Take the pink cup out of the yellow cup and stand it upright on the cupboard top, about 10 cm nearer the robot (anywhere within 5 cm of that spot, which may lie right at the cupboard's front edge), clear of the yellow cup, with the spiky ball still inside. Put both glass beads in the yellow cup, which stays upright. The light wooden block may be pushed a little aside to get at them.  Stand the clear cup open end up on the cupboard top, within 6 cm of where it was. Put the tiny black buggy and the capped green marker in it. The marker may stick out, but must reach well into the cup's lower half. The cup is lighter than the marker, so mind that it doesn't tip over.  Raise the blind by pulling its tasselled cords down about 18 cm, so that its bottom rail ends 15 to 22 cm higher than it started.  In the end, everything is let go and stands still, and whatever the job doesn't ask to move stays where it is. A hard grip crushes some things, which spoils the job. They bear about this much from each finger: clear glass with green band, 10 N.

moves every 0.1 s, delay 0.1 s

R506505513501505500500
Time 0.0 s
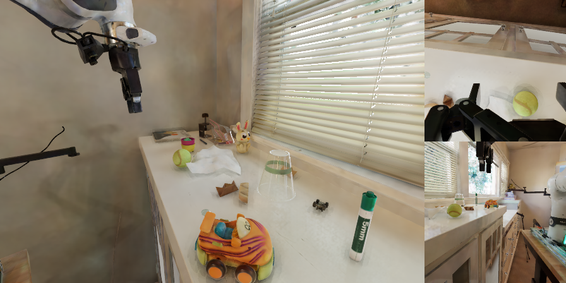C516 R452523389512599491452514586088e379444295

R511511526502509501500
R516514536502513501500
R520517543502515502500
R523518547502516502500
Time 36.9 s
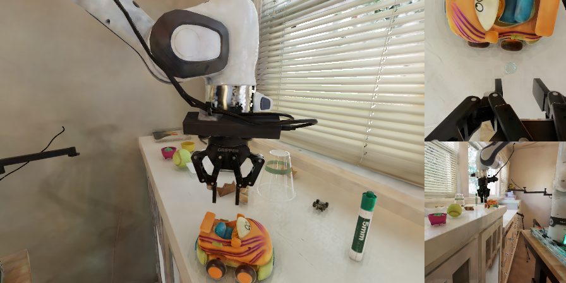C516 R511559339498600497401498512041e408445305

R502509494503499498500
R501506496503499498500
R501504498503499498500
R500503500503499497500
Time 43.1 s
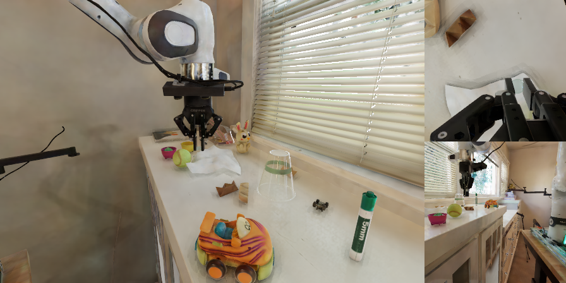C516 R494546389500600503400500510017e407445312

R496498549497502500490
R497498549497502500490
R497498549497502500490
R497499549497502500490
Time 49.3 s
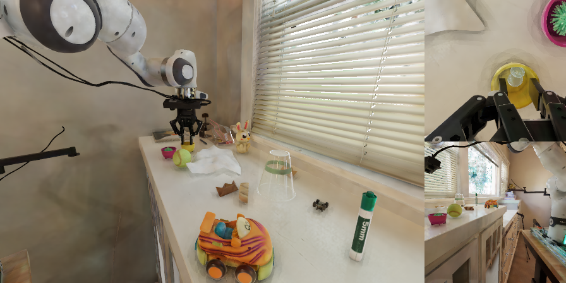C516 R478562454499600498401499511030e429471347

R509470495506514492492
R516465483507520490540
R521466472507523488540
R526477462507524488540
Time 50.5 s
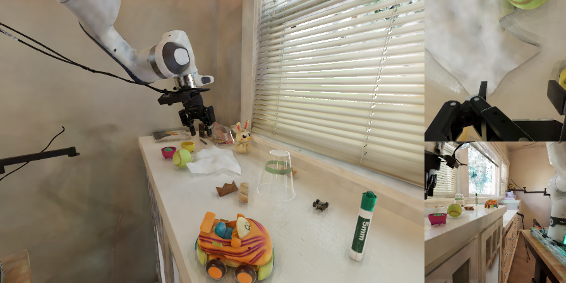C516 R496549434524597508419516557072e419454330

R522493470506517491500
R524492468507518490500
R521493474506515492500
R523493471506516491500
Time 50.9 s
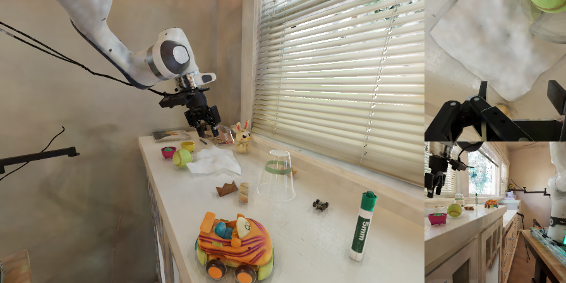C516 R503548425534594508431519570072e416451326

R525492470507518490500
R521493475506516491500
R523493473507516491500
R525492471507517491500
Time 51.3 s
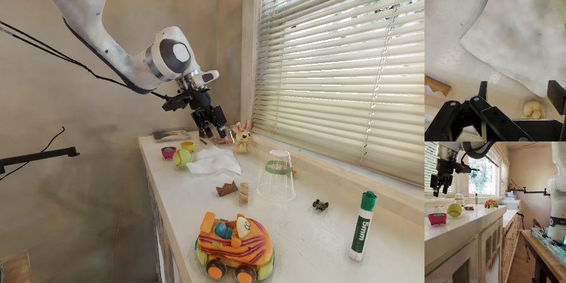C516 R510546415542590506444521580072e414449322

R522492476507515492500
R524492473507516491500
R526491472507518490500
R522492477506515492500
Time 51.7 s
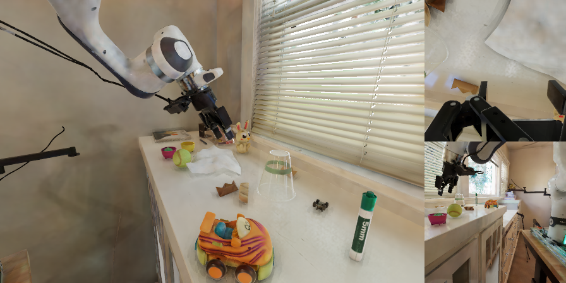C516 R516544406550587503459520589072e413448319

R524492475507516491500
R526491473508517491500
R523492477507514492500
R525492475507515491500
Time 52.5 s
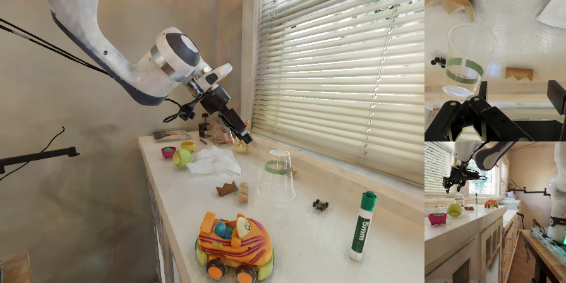C516 R530541389562578493492515599072e412447315

R523492478506514492500
R524492476506514492500
R523492477505514492500
R522492478505514492500
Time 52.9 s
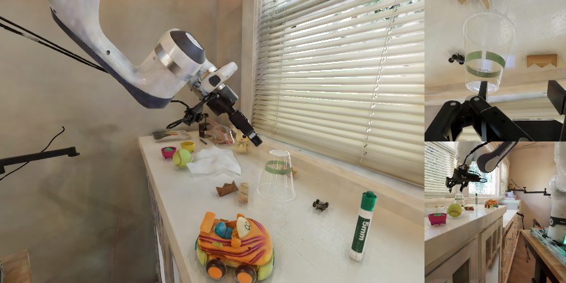C516 R536540381566574489507509599072e413447315

R519493483504512493500
R517495487503510494500
R516497490502509494500
R516498492502508495500
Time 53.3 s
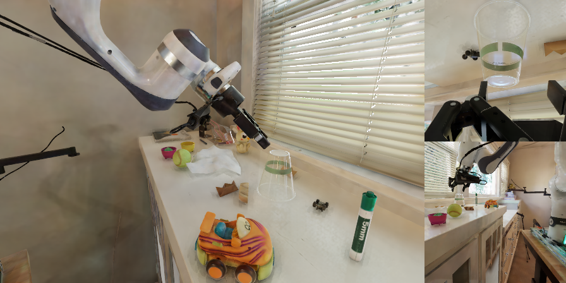C516 R540539374569571484518505598072e414447314

R516499494502507495500
R516501495502506496500
R516502495501505496500
R516502496501505496500
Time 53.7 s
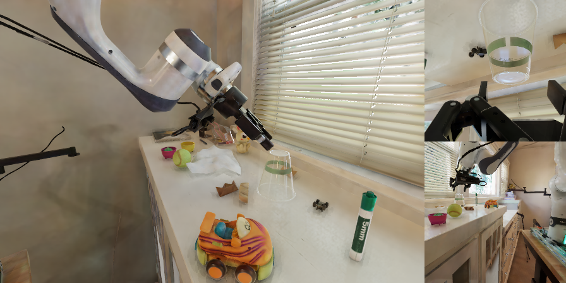C516 R542539371570569482524502597072e414447314

R515502497501505496500
R514501500500504497500
R512500502500503497500
R512499504500502497500
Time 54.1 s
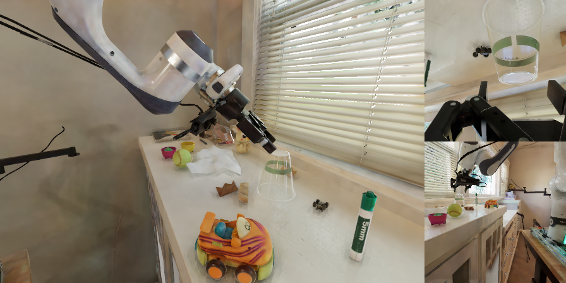C516 R543540369570569480527501596072e414448314

R512498504500502497500
R512499504
R511499504
R510499505
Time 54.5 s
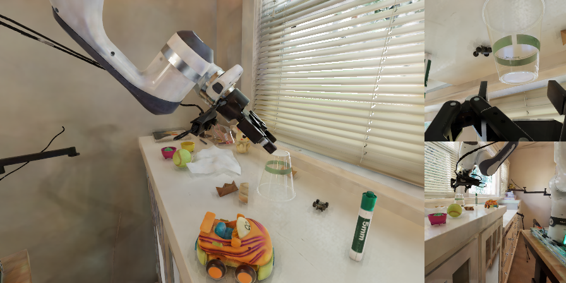C516 R544540369570568480528500596072e415448314

R508500504
R505500504
R502499503
hold
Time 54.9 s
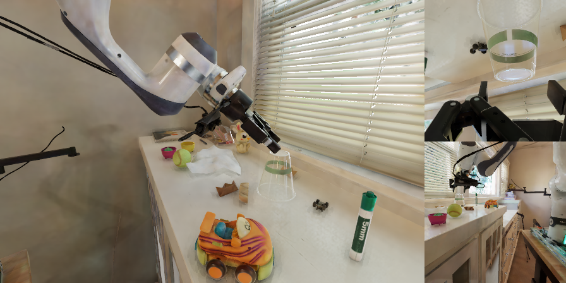C516 R546540370571567479529500596072e417449315

R498499500
R497499500
R498500499
R498499499
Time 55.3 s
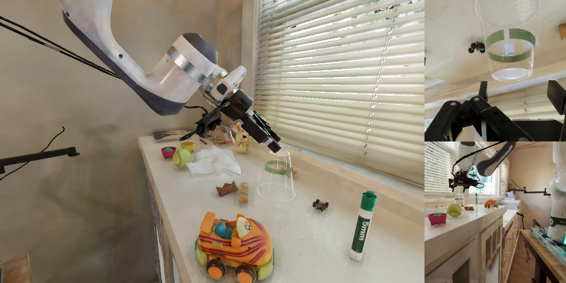C516 R547539370571567479529500596072e417449316

R498500498
R498500498
R500502497
R501504496
R502506496
R503508497
R504511497
R504512498
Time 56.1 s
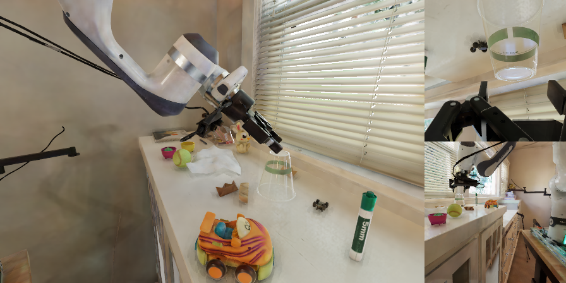C516 R547540369571566478529500596072e417449316

R504512499
R505512500
R505511500
R506512501
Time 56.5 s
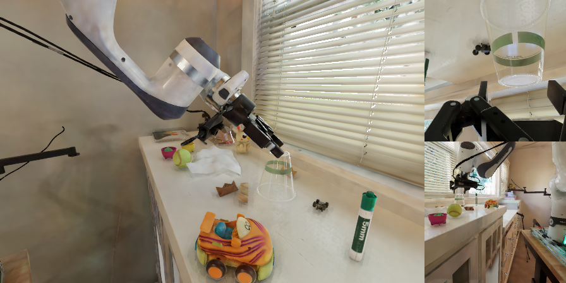C516 R548542368571566477530501595072e418449317

R506513501
R505512502
R505513503
R505513503
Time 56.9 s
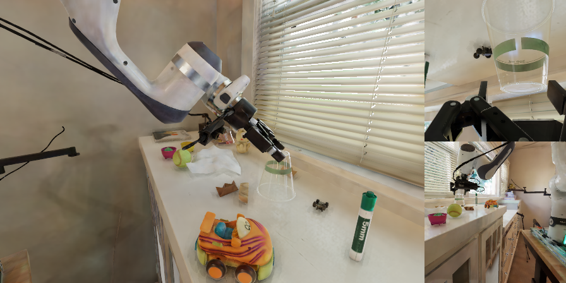C516 R548545367571566476530502595072e419450317

R504513503
R504513503
R504513503
R504513503502498501500
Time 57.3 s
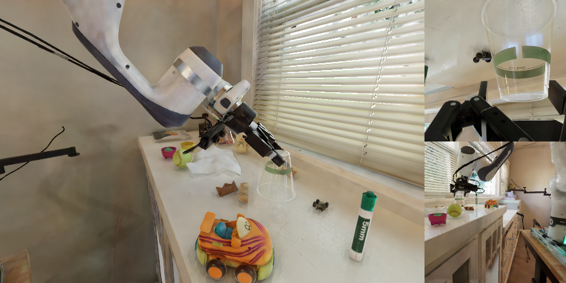C516 R549547367571566476530502595072e421451318

R503513503502498501500
R503513503
R503513503
R503513503
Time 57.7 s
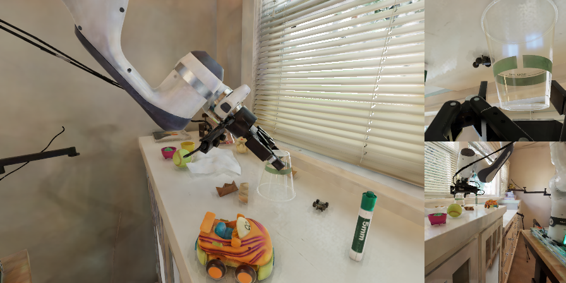C516 R549550367571566476530502595072e422451319

R503514503
R503513503
R503514503
R503514503
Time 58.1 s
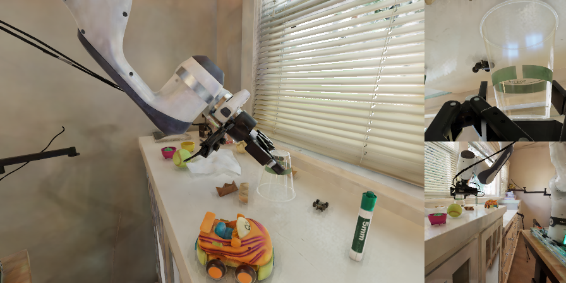C516 R549552367571566476530502595072e423452319

R503513503
R503514503
R503514503
R503512503
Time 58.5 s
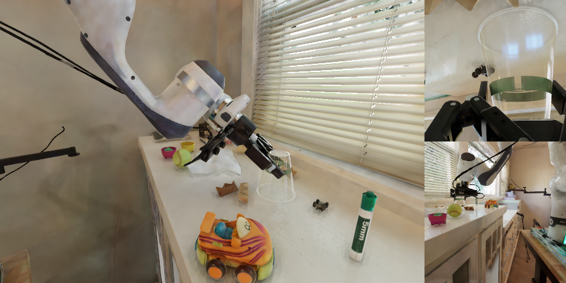C516 R549555367571566476530502595072e424453320

R503512503
R503512503
R502514503
R502517503502498501500
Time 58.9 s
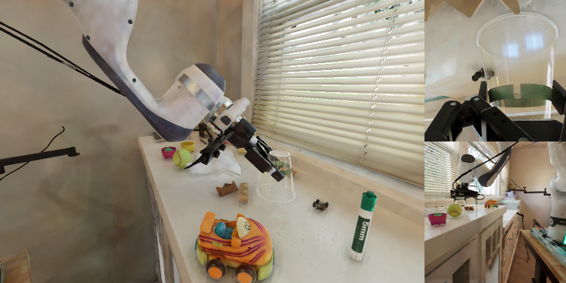C516 R549557367571566476530502595072e424453321

R502520503502498501500
R501522503502498502500
R501525503502498502500
R500527503502499503500
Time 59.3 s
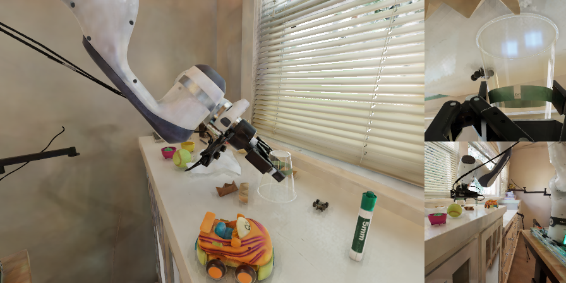C516 R550557367573565477530501596072e425453321

R500530503502499503500
R500500500500500500500
hold
hold
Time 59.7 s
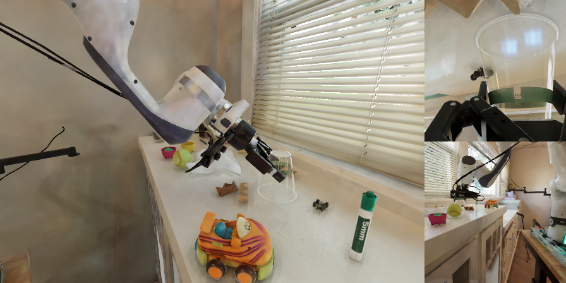C516 R550557367573564477529501596072e425453321

hold
R499493500499499501500
R499485501498498502500
R497479504493493507500
R495476506489489512500
R493478508486486515500
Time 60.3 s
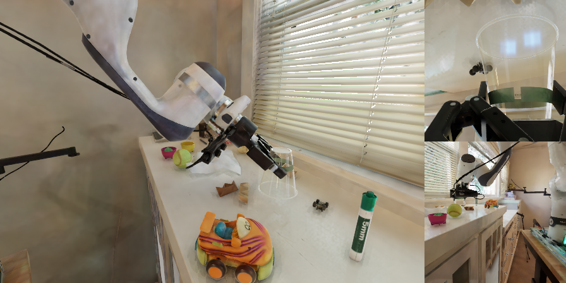C516 R550554368572565477526505596072e424453320

R491482510484485516500
R492490508483484517500
R494496506483483517500
R496499505483483518500
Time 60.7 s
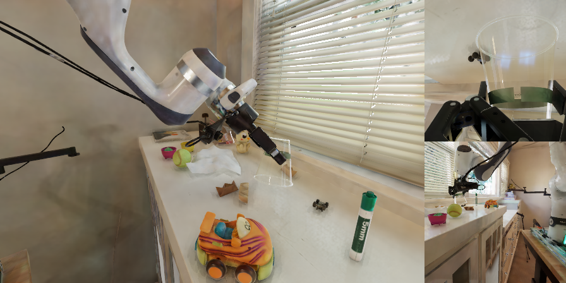C516 R548549370566571476511523597072e422452320

R498501503484483518500
R499502504484483518500
R500503506484483518500
R501505507484483518500
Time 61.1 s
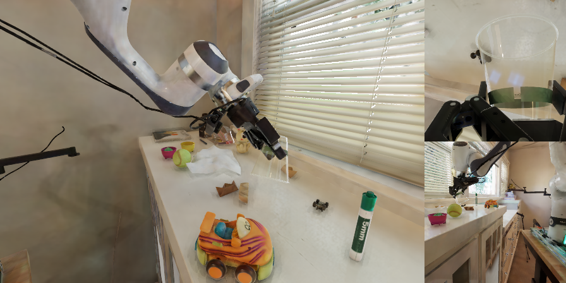C516 R546548370558576473490540591072e422452320

R502506508484483518500
R502507508484483518500
R503507509485484518500
R503507509485484519500
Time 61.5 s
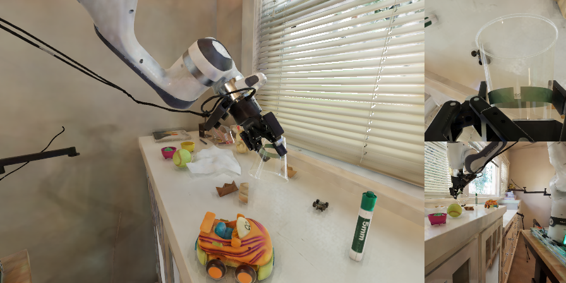C516 R545548371551580467469552579072e425454322

R503507509485484519500
R503507509485483519500
R503508510485483519500
R502508510486484519500
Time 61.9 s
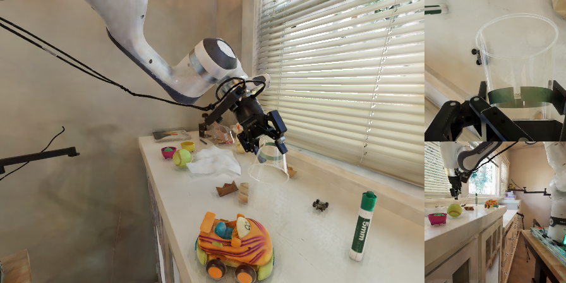C516 R544549372544581460449559563072e428457325

R502508510486484519500
R502508510486484519500
R502508510486484519500
R502508510486484520500
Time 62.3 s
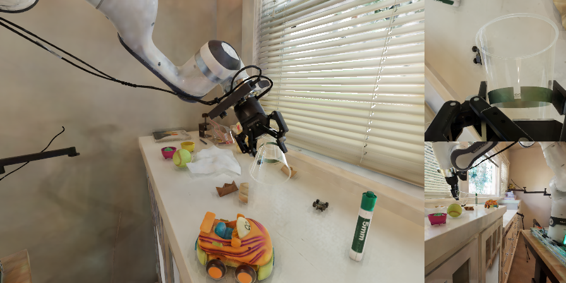C516 R544549372538579452431558543072e432460329

R502508511486484520500
R502508511486484519500
R502508511486484519500
R502507511485484519500
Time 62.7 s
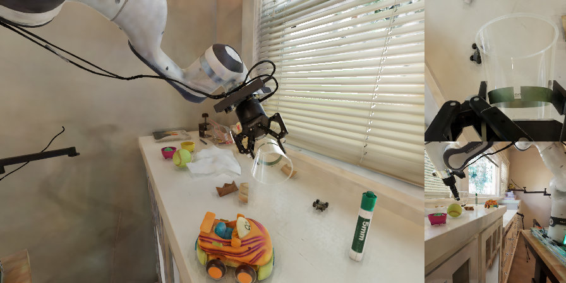C516 R543550373532577445417550522072e436465333

R504507510485483518500
R505506509484483517500
R506506508484483517500
R506507507484483517500
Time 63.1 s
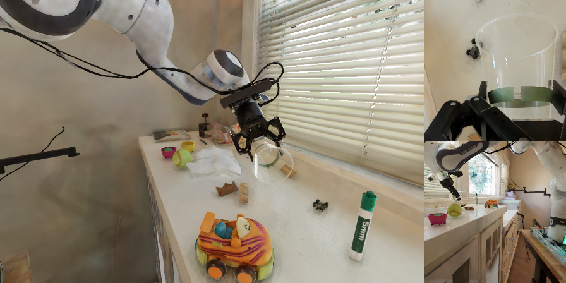C516 R542551375528572437407537501072e439471338

R506507507484483517500
R506513508484483518500
R504519509484483518500
R505524508486485516500
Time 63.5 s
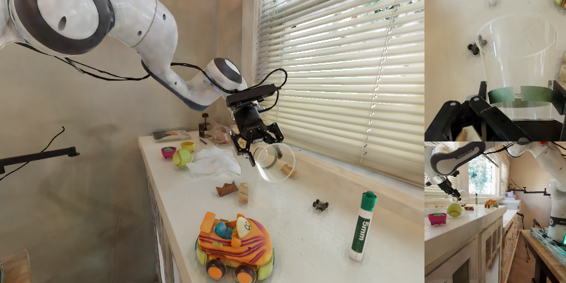C516 R541553375528565430404520480072e441476342

R505525506489488513500
R506522504491490511500
R506518503493492509500
R506512503495494507500
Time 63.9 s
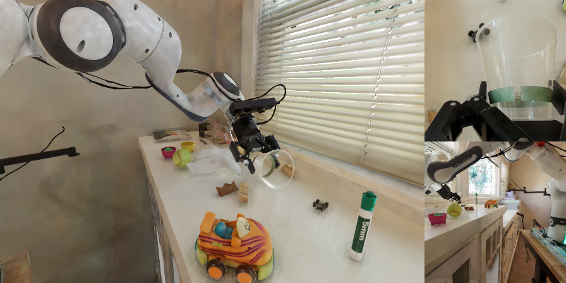C516 R541559377529560425406506468072e442482346

R505510503497496505500
R504510503499498503500
R504511503500498503500
R504512502
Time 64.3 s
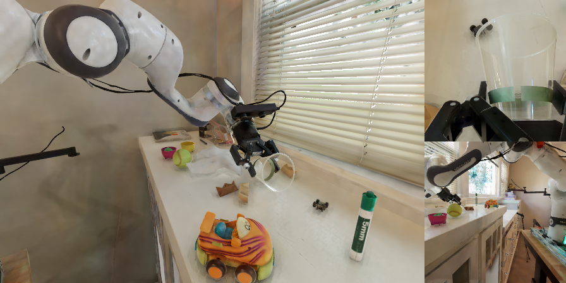C516 R542562377529558424406501465072e443484347

R504510503
R505509503
R505507503
R505506503
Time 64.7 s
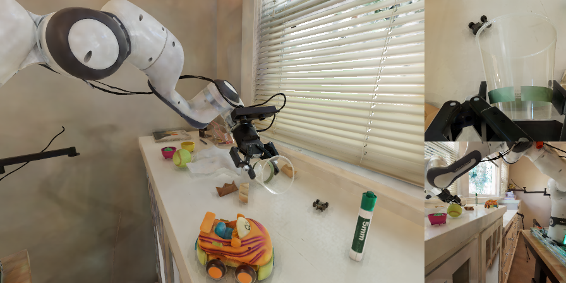C516 R541563376529558424406500465072e443485348

R505505503
R505505503
R505505503
R505505503
R504504502
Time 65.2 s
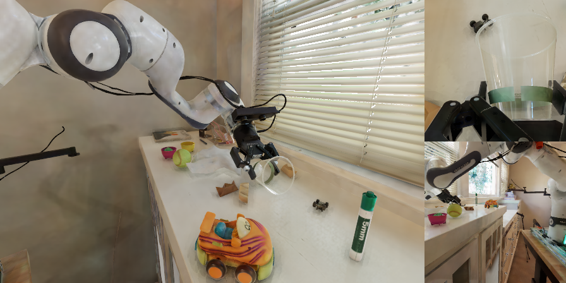C516 R542564377529558424407499464072e444485348

R503502501
hold
hold
hold
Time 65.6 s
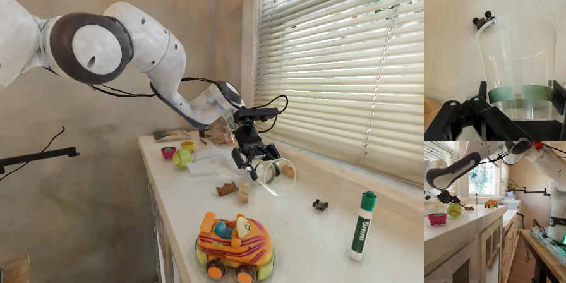C516 R543565377529559425407499463072e444486348

hold
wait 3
R499500499500500499514
R499500499500500499514
R499500499500500499511
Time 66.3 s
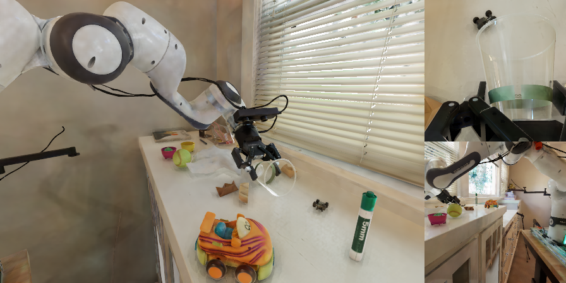C516 R543565377529559425407499463079e444486348

hold
hold
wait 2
R498500499
R498499499
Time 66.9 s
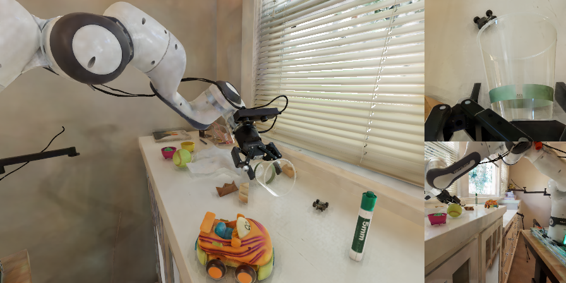C516 R543565377530559425407499463085e444486348

R499498499
R499498499
R499497500
R499497500
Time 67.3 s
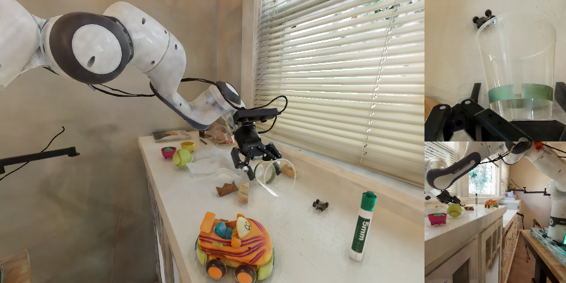C516 R543565377530559425407500463085e444486347

R499495500507500503500
R500494500514500506500
R499493499521501510500
R496492497526501513500
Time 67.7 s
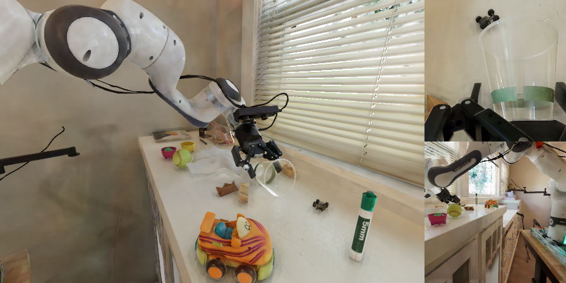C516 R544564378530563429407502463085e444483345

R495492496527500514500
R494492497527500514500
R492493499527499513500
R492494501527499513500
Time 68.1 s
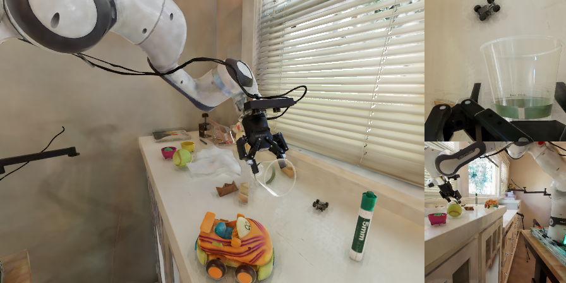C516 R544561377522582447407502464085e444474335

R492494502527498513500
R492494502527498513500
R494493502527498513500
R495492502527498512500
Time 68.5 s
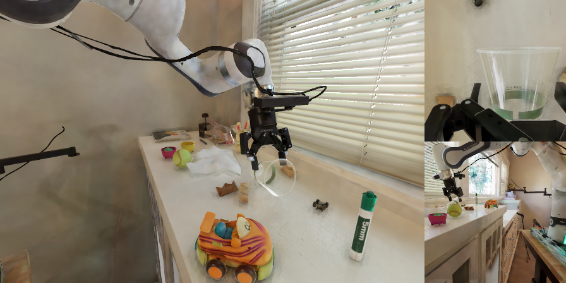C516 R543559377512595470406501465085e443467325

R496493503527498512488
R497493504528498512488
R497494504528498511490
R498494505528497511500
